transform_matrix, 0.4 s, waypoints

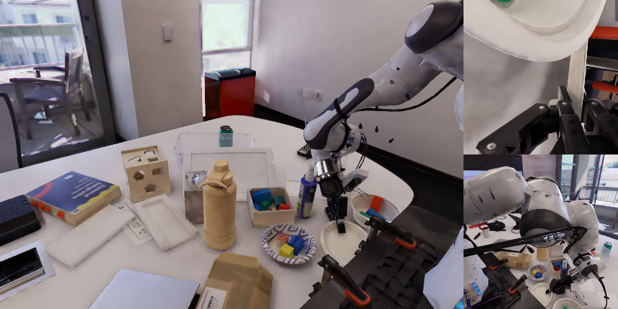R 312 -183 35, -65 52 -56, -44 35 83, 11. Camera 35 516 639, 65 -60 -47, -67 -75 2
matrix: -0.622 -0.440 -0.648 0.312 -0.783 0.348 0.515 -0.183 -0.002 0.828 -0.561 0.035; gripper: 0.011

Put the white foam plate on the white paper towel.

matrix: -0.622 -0.441 -0.647 0.312 -0.783 0.347 0.516 -0.182 -0.003 0.827 -0.562 0.047
